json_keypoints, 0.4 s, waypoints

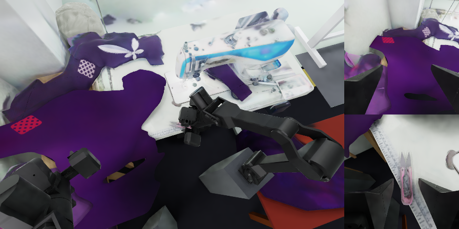R 299 -145 21, 37 36 -86, 68 -73 -1, 45. L 347 239 289, 78 3 -63, 2 -100 -2, 86. Camera 141 41 750, 29 -22 -93, -60 -80 0
{"right": {"points": [254.3, -188.3, 123.4, 276.5, -121.6, 20.9, 320.9, -168.9, 20.2]}, "left": {"points": [253.9, 235.1, 364.3, 348.5, 186.0, 287.8, 345.9, 291.9, 290.1]}}

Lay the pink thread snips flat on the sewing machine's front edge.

{"right": {"points": [255.8, -188.2, 122.3, 277.3, -121.7, 19.7, 321.5, -167.8, 18.9]}}
